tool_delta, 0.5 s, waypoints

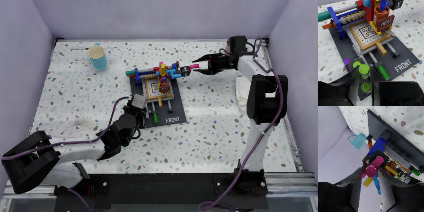R 164 825 655, -71 59 38, 12 64 -76, 33. L -65 835 445, 33 25 91, 94 0 -34, 18. Camera 949, 0 88 48, 100 0 0

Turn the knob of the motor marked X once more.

R500500500500500499467 L500500500500500500482
